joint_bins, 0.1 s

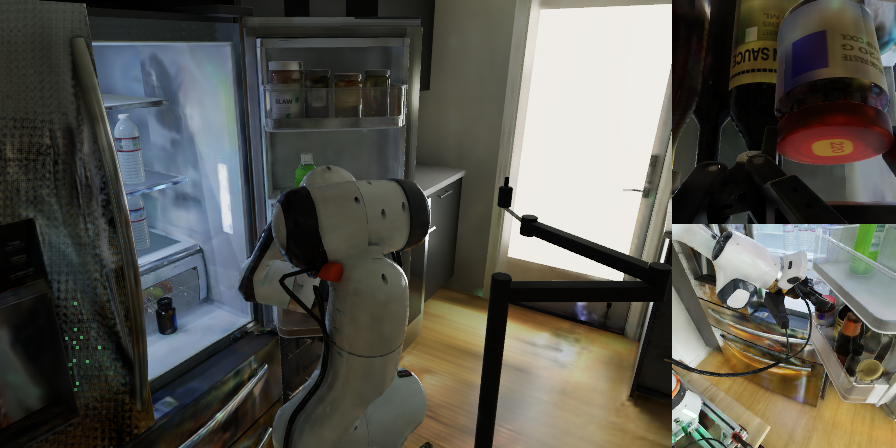R joints -21 -13 -6 -155 24 197 -21, 479 -317 221, 67 -46 -59, 56 83 -1, 66. Camera -406 456 789, 65 -68 -34, -72 -69 0

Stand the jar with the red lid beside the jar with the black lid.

123 118 135 121 134 128 124 76
